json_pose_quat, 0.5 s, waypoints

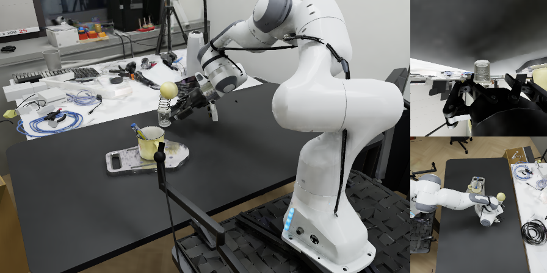R 737 47 49, 36 76 -54, -90 44 2, 88. Camera -427 556 683, 75 -43 -50, -50 -87 0
{"arm": {"position": [0.737, 0.047, 0.049], "rotation": [0.403, -0.463, 0.745, 0.262], "gripper": 0.088}}

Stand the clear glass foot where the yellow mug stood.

{"arm": {"position": [0.762, 0.058, 0.035], "rotation": [0.415, -0.448, 0.751, 0.251], "gripper": 0.085}}
